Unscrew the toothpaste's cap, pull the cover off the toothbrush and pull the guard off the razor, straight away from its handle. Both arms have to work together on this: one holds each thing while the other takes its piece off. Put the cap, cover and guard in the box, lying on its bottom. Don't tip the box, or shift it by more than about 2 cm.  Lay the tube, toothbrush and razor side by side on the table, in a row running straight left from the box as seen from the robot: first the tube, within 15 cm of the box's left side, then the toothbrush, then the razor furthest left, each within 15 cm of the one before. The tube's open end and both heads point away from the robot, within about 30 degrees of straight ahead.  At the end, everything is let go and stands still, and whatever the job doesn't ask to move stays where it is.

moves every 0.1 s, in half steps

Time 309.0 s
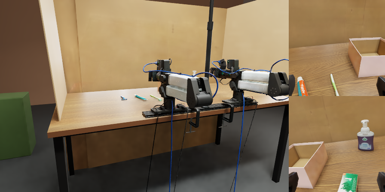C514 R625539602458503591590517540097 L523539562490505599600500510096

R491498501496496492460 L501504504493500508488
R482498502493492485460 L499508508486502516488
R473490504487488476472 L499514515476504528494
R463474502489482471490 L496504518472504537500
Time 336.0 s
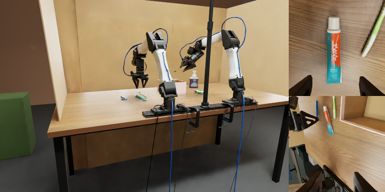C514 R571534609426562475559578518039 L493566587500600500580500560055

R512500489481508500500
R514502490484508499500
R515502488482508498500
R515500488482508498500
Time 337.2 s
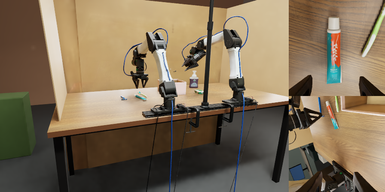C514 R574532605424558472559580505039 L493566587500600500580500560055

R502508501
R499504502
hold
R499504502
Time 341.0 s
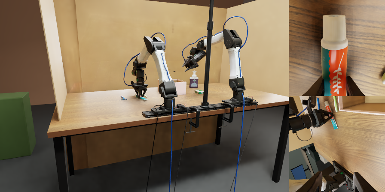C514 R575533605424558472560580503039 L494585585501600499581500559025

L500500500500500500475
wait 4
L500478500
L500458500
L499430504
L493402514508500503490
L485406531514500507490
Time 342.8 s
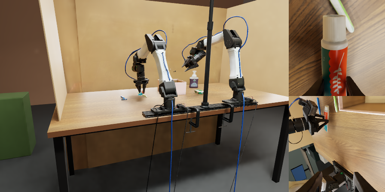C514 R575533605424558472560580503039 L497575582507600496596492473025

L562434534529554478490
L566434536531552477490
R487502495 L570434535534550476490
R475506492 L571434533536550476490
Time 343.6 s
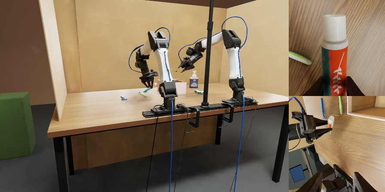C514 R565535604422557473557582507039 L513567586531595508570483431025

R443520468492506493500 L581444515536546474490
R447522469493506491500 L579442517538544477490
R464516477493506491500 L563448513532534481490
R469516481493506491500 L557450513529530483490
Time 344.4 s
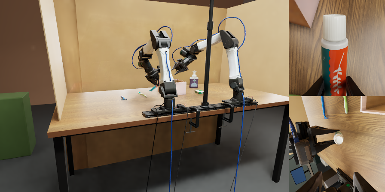C514 R554539598423557472559581504039 L526562587548587514545489411025

R482508490 L537458511520514490490
R482504492 L534458512520514490490
R479506486 L537458511522514491490
R477508486 L537458511522514491490
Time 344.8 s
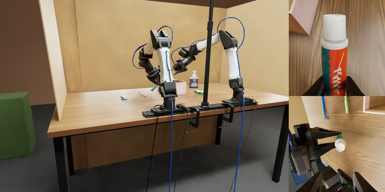C514 R551539598423557472558581504039 L528561587550585515540492409025

R479508486 L537458511520514490490
R484508490 L530462510518510491490
R490506492 L526464509515508493490
R494504494 L523466508515506494490
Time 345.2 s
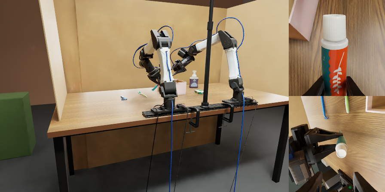C514 R550540597423557472559581503039 L529560588552584516537494407025

R494502494 L523466508513504494490
R494502494 L523466508512504496490
R494502494 L520464509512504496490
R495502496 L516470508510502495490
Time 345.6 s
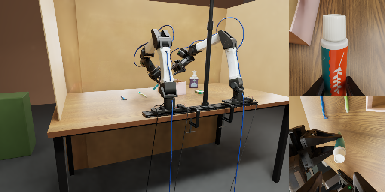C514 R549540597423558472559580503039 L531557588553583518536497407025

L509482505508502496490
L505492504
L501498503
hold
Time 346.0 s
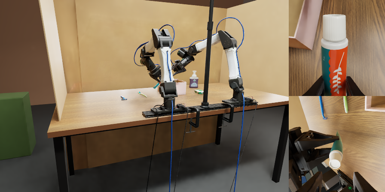C514 R549541597424558473560580503039 L532556589555581519535499406025

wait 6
R486504491501500496500
R474510485502500494500
R464518481502500494500
R462518487502502494500
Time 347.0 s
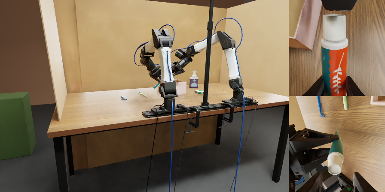C514 R545544593426560471562578504039 L532556589555581519535499406025

R470514496
R475510500
R485502506
R492496506
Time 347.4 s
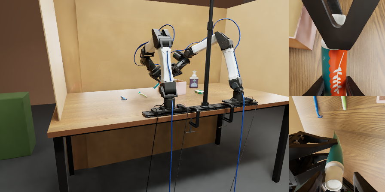C514 R542547592427562472564577504039 L532556589555581519535499406025

R495494507
R495492507
R496492505501502503460
R496492505501500503461
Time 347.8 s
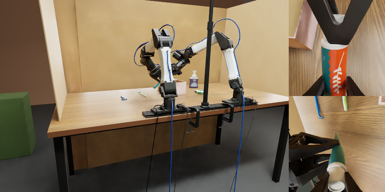C514 R541546592426562472563577504018 L532556589555581519535499406025

R499494504502500501483
R501496504502500501483
R501496504502502501483
R499496504535472514490
R499496504571444527490
R499496504601418539490
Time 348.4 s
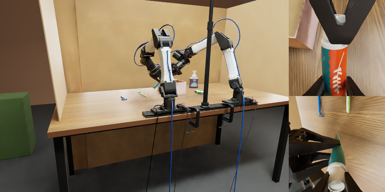C514 R541546592427562472557578524018 L532556589554582520535499406025

R499494502618406545490
R499494502625398549490
R499492502628396551490
R498492499628394551490
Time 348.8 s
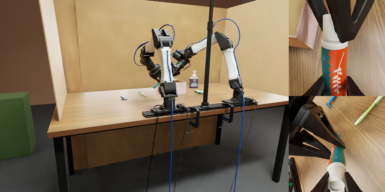C514 R542547593427563474516554583018 L532556589554582520535499406025

R498490499628392553490
R499490497628392553490
R498488495626390552490
R496490492626390552490 L504498501
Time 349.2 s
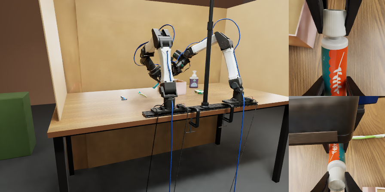C514 R542547594426563475464494593018 L531556589553582520535500406025

R497488490626388552490 L506498502
R503484491590416540490 L506498502
R511478493552446527490 L504498501
R523470495524470517490
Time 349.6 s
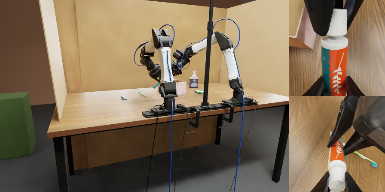C514 R542546594427563475438451561018 L532556589555581520535499406025

R531464496509482511490
R537456498501488509490
R540448501501492509490 L494502500
R530452500502494511490 L494502500
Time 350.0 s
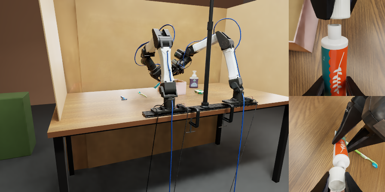C514 R547544595428564472435451558018 L533555589555581519534499406025

R516458497504494512490 L494502500
R511464493502494511490 L494502500
R509468493501496509490 L494502500
R508470494499498508490 L494502500
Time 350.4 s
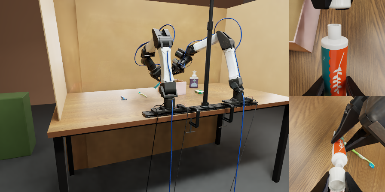C514 R547543595427563472435449556018 L533555589555581519534499406025

R510470495499498508490 L494502500
R508474494500498506490 L496502501
R506486496
R503498497
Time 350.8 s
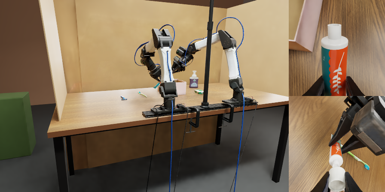C514 R548539595425560472436447555018 L533555589555581520534499406025

R503504499
R502504501
R502504501
R502504501
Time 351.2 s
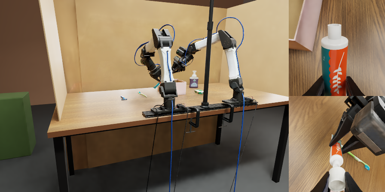C514 R548539594425560472436447555018 L533556589555581519534499406025

R500504500
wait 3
R500504500
R505508510498504493490 L495502507493492502490
R508510520496510486490 L493504514486482504490
R512512540497516478490 L488510523479472505490
R510516556499522472490 L488518523470464507490
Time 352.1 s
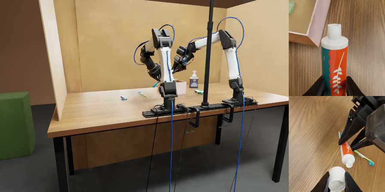C514 R551538596429565473434453559018 L530555592551584521543497410025

R510530563498526468490 L487522525468458506490
R512538563497528465490 L489520526468456508490
R514538564499530466490 L491520526468454508490
R515536567501532466490 L491520526470454509490
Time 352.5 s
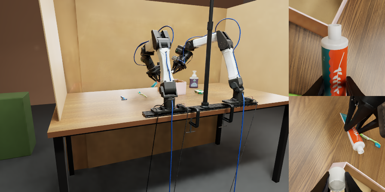C514 R553540604437575480435464567018 L527556598543588520562487423025

R518536565501532466490 L489520526469452510490
R518538565501534466490 L487520525469452510490
R519540568501534466490 L487520525471452511490
R520540566501536466490 L486522527473450512490
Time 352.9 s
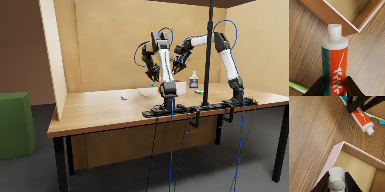C514 R556543612447584488441473576018 L524558603534592517579481442025

R520538566503536467490 L487522525475450512490
R520538566505536468490 L486522527476450513490
R521536567505538468490 L487522525476450513490
R523538567507538468490 L485522526478448514490
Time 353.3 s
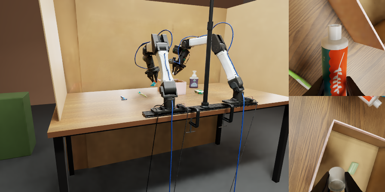C514 R559545620458591497451480585018 L522559608525596515592481466025

R523538567508538471490 L485522526480448514490
R524538565508538471490 L485522526482448515490
R526538564508540471490 L485520526482448515490
R526540566510540472490 L485522526484448516490
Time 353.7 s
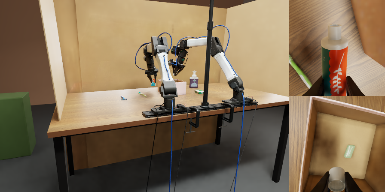C514 R561548628470595506463482591018 L519561614516598513599485492025

R525560562509538469490 L484522528486448516490
R524582559505536468490 L484522528486446516490
R522602541500526470490 L485524526488450517490
R518612527494518475490 L485530525488454515490
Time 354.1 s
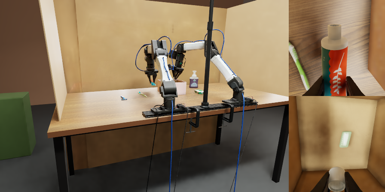C514 R564557634484598511474485595018 L516562619508599511598490518025

R515598518495510479490 L488528517490462516490
R511598512491506482490 L492554510489472513490
R509596510491504484490 L496570505488480511490
R508592507493504485490 L497580501487486508490
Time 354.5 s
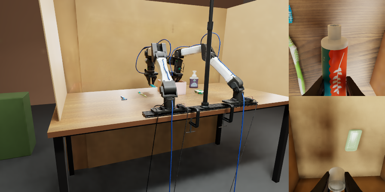C514 R565569635490599506475491596018 L515568621503600508594495533025

R507580509494504487490 L501580498487490506490
R508558507497504490490 L503560492487494506490
R508554507497504490490 L505554487487498506490
R506550506497504490490 L505554485488500504490
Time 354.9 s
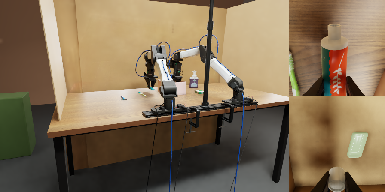C514 R564574635492600505475494597018 L514574623502600507593496537025

R509556505496504488490 L507556486488502504490
R508554507497502490490 L508558484486502504490
R506544508499502491490 L508556482486504504490
R506538508499502491490 L508554484488504504490
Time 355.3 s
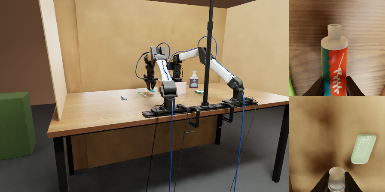C514 R565578635494600503476496597018 L514578623502600505593496537025

R506542508499502491490 L508550484488504504490
R506544506499502491490 L508550484488504504490
R506538506499502491490 L508548482488504504490
R506532506500502494490 L508542482488504504490
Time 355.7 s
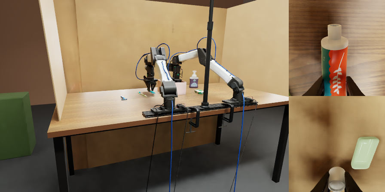C514 R564580635495600502476497597018 L514580623502600505593496537025

R506528506500502494490 L508536482488504504490
R509526505500502494490 L508534484490504505490
R509526505501502492490 L508532484490504505490
R509526505501502492490 L508530484490504505490
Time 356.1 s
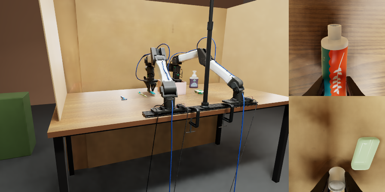C514 R565581635496600502476497597018 L514582622501600503593497537025

R507526505500502494490 L507526486492502504490
R503516503 L501518490495502502490
R501504503 L498508495
R499498504500500500517 L496500499499500502525
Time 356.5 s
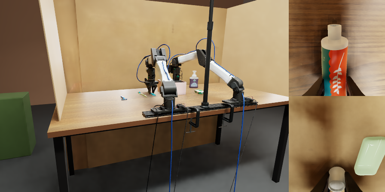C514 R565584635498600501476498597019 L515585621500600500593499536027

R499498502500500500517 L498500499500500500525
R497500501499500502514 L498500499500500500521
hold
R503502497
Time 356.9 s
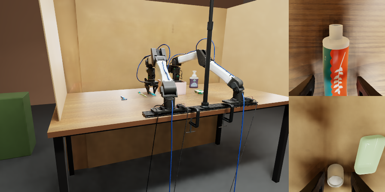C514 R565584636498600502477498597033 L515585621500600500593500536049

R503502497
hold
hold
hold
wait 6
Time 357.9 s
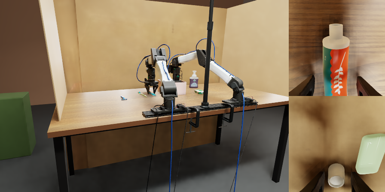C514 R566584636498600502477498597033 L515585621500600500593500536049

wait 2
R498472499505500504500 L500478500
R498446499508500507500 L500456500502500501500
R497406501513500511500 L498422506506500502500
R491366507519500517500 L496392518514500503500
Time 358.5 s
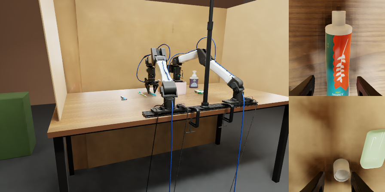C514 R566581635498600502477497597033 L515582618500600496593501536049

R488348511524500523500 L496404524516464503521
R491352507522500522500 L497430522516428501521
R495378502517500519500 L496446518515410501510
R500394487507498522528 L497452514511386499500
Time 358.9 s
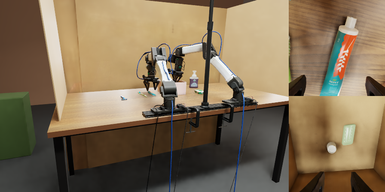C514 R565563636488599511477487596040 L515577619500600498580501561070

R502394477503496528528 L498452512511370498500
R502406477501494528514 L497454516513390500500
R502414469495492532500 L499458515511378498500
R500430458489490537500 L500458513511362498500
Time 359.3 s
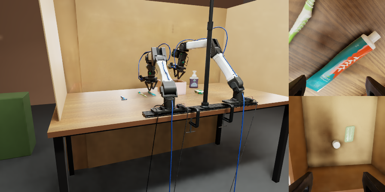C514 R568553632477597508478487597061 L515577620501600498535502594070

R503436448484488539500 L475458498511376498500
R500430445483486543500 L453456484511402499500
R497426442484486547500 L431456468509422499500
R497426442486486548500 L414452462508432501500
